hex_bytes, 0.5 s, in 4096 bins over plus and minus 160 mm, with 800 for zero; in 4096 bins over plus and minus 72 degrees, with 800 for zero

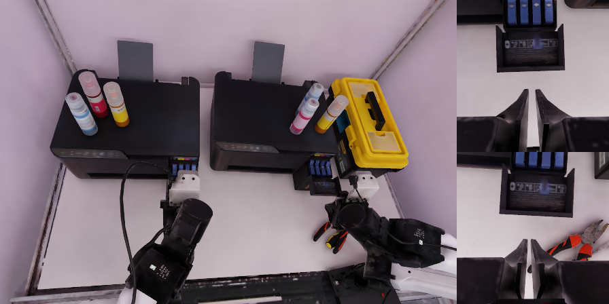R 388 673 237, -6 61 79, 100 0 7, 6. L -17 653 199, -2 62 79, 100 -1 4, 8. Camera 821, 13 86 50, 99 -15 0

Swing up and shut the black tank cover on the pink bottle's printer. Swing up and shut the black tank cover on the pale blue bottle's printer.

67D7F79A482F8907C0F066097F19667E78D87FCE85
